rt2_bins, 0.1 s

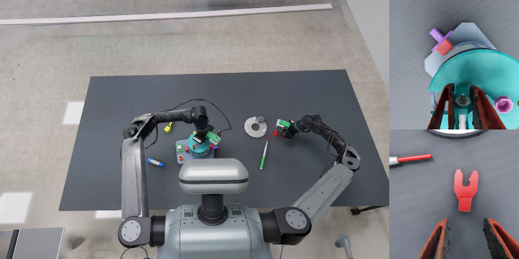R 481 -465 40, 12 22 -97, 88 -48 0, 28. L 409 1 179, -9 -11 -99, -78 63 1, 14. Camera 23 44 1189, 40 1 -92, -3 -100 -2

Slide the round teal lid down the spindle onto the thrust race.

0 128 128 128 128 128 128 178 128 128 127 128 128 128 255
